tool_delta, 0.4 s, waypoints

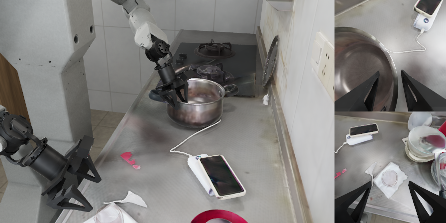R -169 494 508, 70 71 -1, -2 0 -100, 89. L 48 521 975, 40 85 -35, -67 0 -75, 52. Camera 619, 0 49 87, 100 0 0

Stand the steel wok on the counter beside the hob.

R499502499500499500501 L504502493499500500503
